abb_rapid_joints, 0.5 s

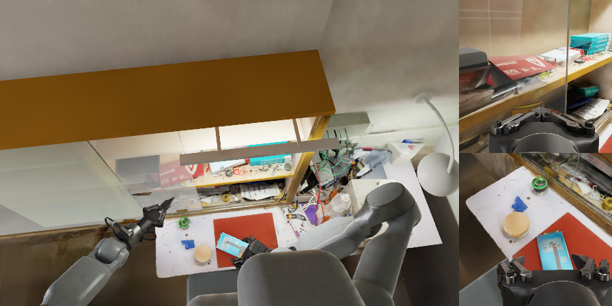R joints 14 53 -101 127 90 -10 46, 276 22 109, 31 44 -84, 81 -58 0, 79. L joints 60 -10 13 -104 -57 -19 9, 453 245 221, 73 -61 -31, -65 -76 0, 0. Camera 33 42 1423, 44 -1 -90, -6 -100 -2
T_ROB_R: MoveAbsJ [13.7,53.2,-100.6,126.8,90.3,-10.2,46.4], vmax, fine, tool0;
T_ROB_R: g_MoveTo 79.2;
T_ROB_L: MoveAbsJ [60.0,-10.4,13.5,-103.9,-56.9,-18.6,9.1], vmax, fine, tool0;
T_ROB_L: g_MoveTo 0.0;

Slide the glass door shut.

T_ROB_R: MoveAbsJ [36.4,16.4,-120.7,136.0,69.9,-15.6,22.7], vmax, fine, tool0;
T_ROB_R: g_MoveTo 80.1;
T_ROB_L: MoveAbsJ [58.2,-11.1,12.7,-103.2,-57.8,-16.4,10.4], vmax, fine, tool0;
